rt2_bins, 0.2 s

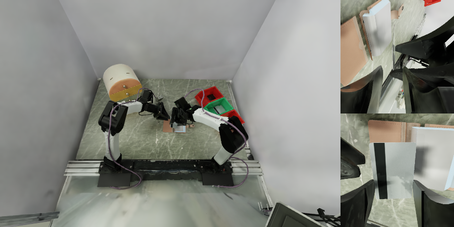R 276 -53 76, 36 32 -88, -4 -93 -36, 53. L 312 -3 85, -3 -90 -44, 0 -44 90, 24. Camera -188 9 956, 52 -3 -85, -1 -100 3

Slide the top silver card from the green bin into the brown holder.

0 128 131 130 128 128 128 114 128 128 128 128 128 128 184
